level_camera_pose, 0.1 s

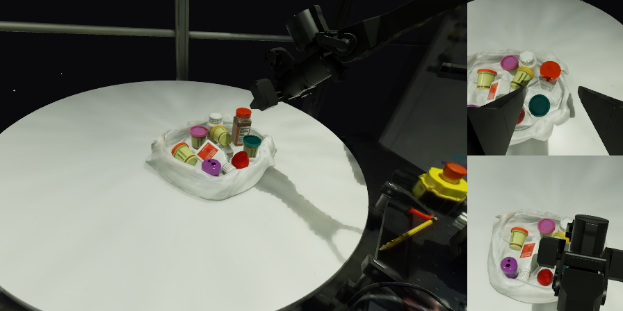R 104 239 582, -48 72 50, 72 0 70, 69. Camera 398, 7 58 82, 99 -12 0
R526560395452572550572500570069

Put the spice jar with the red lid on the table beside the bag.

R525561397451572550572500570069
